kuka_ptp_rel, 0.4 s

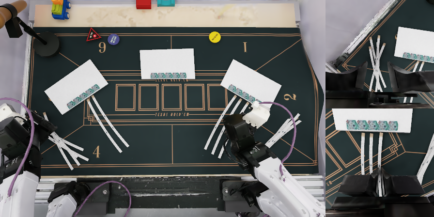R joints 24 74 26 -17 32 49, 240 -271 23, 55 -34 -77, -53 -85 0, 8. L joints 26 64 29 -16 -12 -15, 229 447 74, 45 45 -77, 70 -71 0, 64. Camera 209 17 813, 12 -1 -99, -1 -100 1

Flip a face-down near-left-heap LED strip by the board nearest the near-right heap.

R: PTP_REL {A1 -0.63, A2 0.60, A3 0.04, A4 0.03, A5 -0.08, A6 0.01}
R: GRIP(1.0)
L: PTP_REL {A1 3.65, A2 10.78, A3 2.93, A4 10.87, A5 4.43, A6 5.70}
L: GRIP(44.3)
